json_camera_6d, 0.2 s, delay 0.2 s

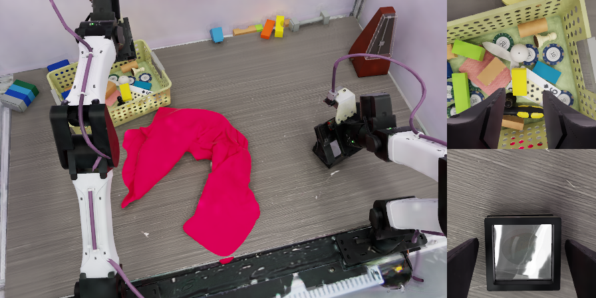R 280 -14 1075, -38 -12 92, 84 -46 29, 88. L -273 -240 1092, -16 -18 97, 97 -21 12, 41. Camera 943, 0 -53 -84
{"right": {"position": [0.280, -0.014, 1.075], "rotation": [-0.392, -0.878, -0.275, 0.836, -0.464, 0.291], "gripper": 0.088}, "left": {"position": [-0.273, -0.240, 1.092], "rotation": [-0.181, -0.962, -0.207, 0.970, -0.210, 0.125], "gripper": 0.041}}

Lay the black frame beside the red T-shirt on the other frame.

{"right": {"position": [0.280, -0.051, 1.020], "rotation": [-0.392, -0.875, -0.284, 0.835, -0.468, 0.290], "gripper": 0.089}, "left": {"position": [-0.273, -0.240, 1.092], "rotation": [-0.181, -0.962, -0.205, 0.970, -0.209, 0.125], "gripper": 0.042}}
